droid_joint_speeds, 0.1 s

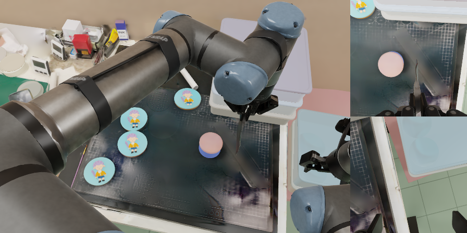R joints -72 -64 -139 -58 85 27, 350 -298 165, 18 -3 -98, -17 -99 0, 88. L joints -112 -95 -99 -76 90 -29, 430 -67 241, 0 0 -100, 12 -99 0, 10. Camera -6 10 875, 52 13 -85, 25 -97 0

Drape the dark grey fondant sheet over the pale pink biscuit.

[0.00, 0.00, 0.00, 0.00, 0.00, 0.00, 0.00, 0.00, -0.03, 0.03, 0.00, 0.00, 0.00, 0.89]
